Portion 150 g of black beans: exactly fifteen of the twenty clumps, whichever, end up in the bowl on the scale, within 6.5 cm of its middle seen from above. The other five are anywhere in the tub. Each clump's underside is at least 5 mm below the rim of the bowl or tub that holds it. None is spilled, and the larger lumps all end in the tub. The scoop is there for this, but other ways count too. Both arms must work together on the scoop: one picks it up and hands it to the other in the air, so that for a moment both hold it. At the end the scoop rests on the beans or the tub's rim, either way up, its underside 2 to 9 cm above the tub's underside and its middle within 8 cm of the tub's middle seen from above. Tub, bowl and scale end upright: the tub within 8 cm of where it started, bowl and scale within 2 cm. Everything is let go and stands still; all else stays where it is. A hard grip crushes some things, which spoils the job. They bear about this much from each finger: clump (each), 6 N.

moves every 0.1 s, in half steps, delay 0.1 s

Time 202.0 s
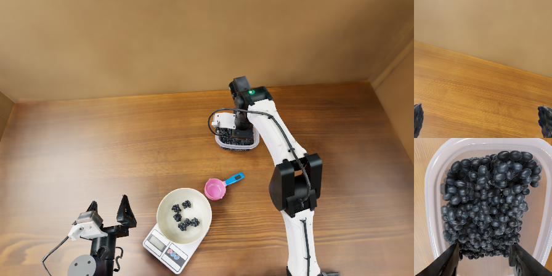C562 R525698359496599515506485599036 L429674294490508599596475512090

R498506500
R498504502
hold
hold
hold
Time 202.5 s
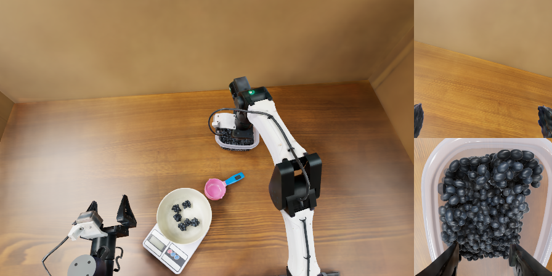C562 R525699359496599515506485599036 L429674294490508599596475512090

R503514490494500500495
R509528482490500499495
R507538488492500500500
R502538500
R498534506500500500500
R496532504
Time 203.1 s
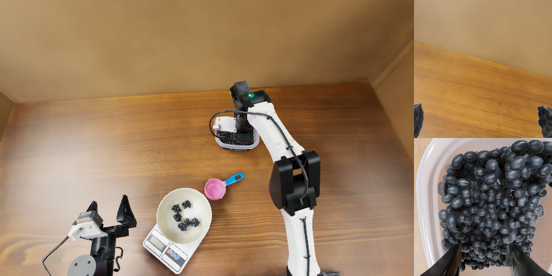C562 R526705358496599512506488599032 L429674294490508599596475512090

R498528502500500500500
R498526502
R498518500
R498516500
R498516502500500500500
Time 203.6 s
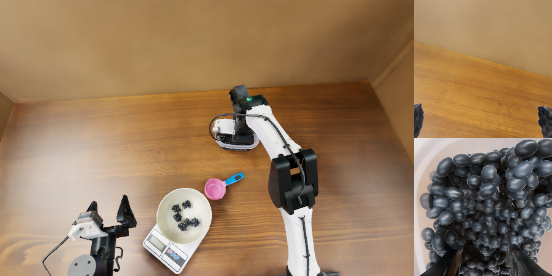C562 R526710359496599513506487599032 L429674294490508599596475512090

R498514502
R498514500
R498514502500500500500
R496512504
R496510502502500502500
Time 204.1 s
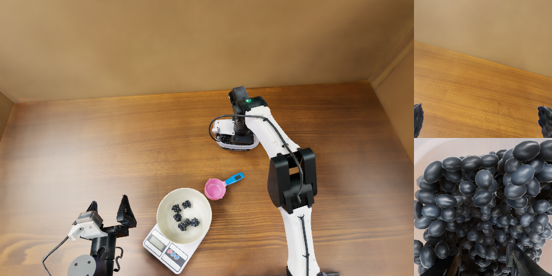C562 R526712360496599514506486599032 L429674294490508599596475512090

R496508500
R498506496
R498500496
R498500496
hold
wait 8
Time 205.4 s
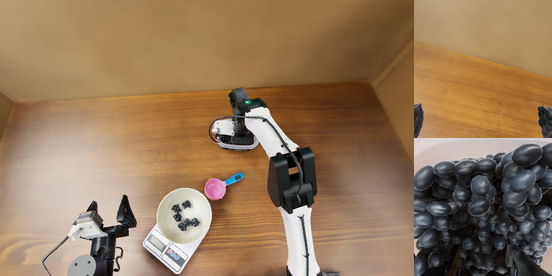C562 R525713361495599515506485599032 L429674294490508599596475512090

R500498498500500500487
R500498500500500500487
R500496502500500498494
R500494504
R502494506
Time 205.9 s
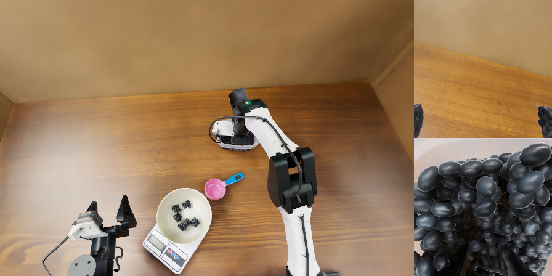C562 R525714360495599514506486599020 L429674294490508599596475512090

R502494506
R502494506
R502494506
R502494506
R502494506
R500496506
R500496506
R500498506
R502500504
